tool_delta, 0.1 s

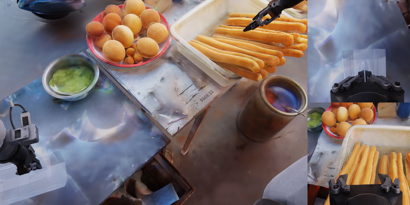R 309 523 595, -45 86 23, 60 10 79, 76. L -364 751 196, 3 100 0, 31 0 -95, 3. Camera 856, 0 86 50, 100 0 0

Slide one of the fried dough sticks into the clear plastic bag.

R481534496495495510501 L500500500500500500497
